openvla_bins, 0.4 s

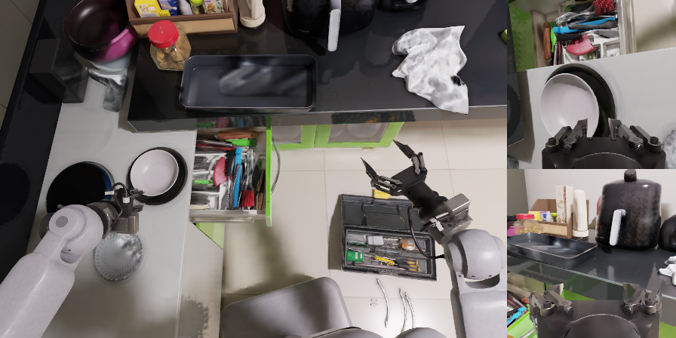R 297 -43 859, -43 -70 57, 87 -48 7, 88. L -303 80 990, 14 -12 98, -5 99 13, 30. Camera 1004, -10 -35 -93

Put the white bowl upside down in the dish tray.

128 128 128 128 128 128 255 132 124 163 128 128 128 85
